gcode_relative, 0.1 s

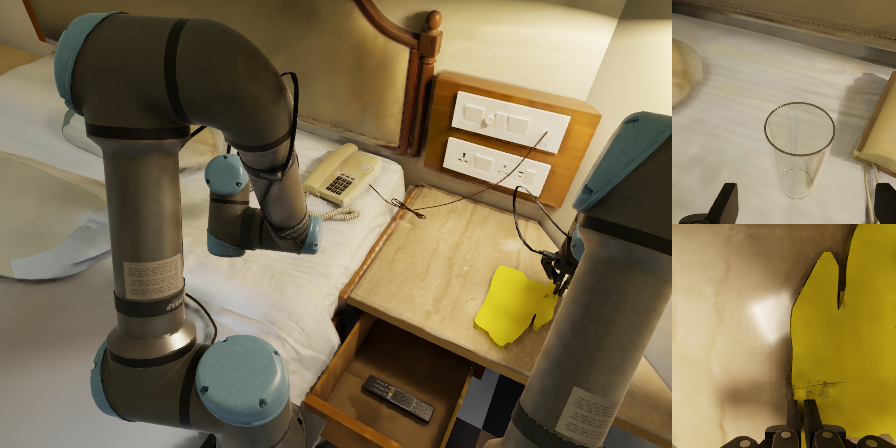R 634 -149 221, -1 1 -100, 3 100 1, 7. L 499 595 381, 74 35 -58, 43 -90 0, 88. Camera -211 -3 1047, 65 35 -68, 48 -88 0

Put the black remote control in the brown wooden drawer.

T1 G91 G1 X0.2 Y-4.1 Z-5.0 A0.0 B0.0 C0.0 S0.0
T2 G91 G1 X0.0 Y0.0 Z0.0 A0.0 B0.0 C0.0 S87.4
